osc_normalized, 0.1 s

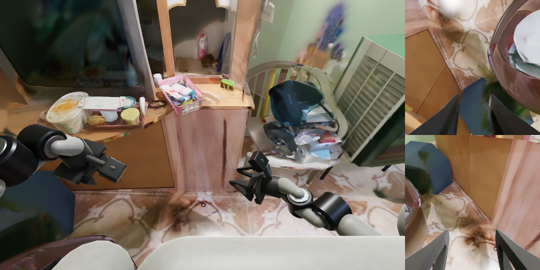R 400 -39 46, 49 77 -40, 84 -53 0, 49. L 348 342 127, 8 1 -100, -94 32 -8, 31. Base. Camera 66 61 578, 69 1 -72, 0 -100 -1

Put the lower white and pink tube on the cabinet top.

[0.000, 0.000, 0.000, 0.000, 0.000, 0.000, -0.09, 0.000, 0.000, 0.000, 0.000, 0.000, 0.000, 0.31, 0.031, 0.007, -0.011]
